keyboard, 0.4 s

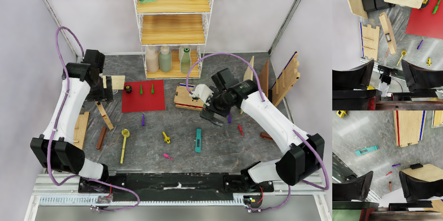R 188 791 440, -28 92 28, 36 -17 92, 84. L -298 728 462, -26 90 34, 96 20 20, 84. Camera 955, -2 87 50, 100 3 0

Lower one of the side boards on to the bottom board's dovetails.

R> r1 w1 L> a37 f16 s2 i4 q16 j1
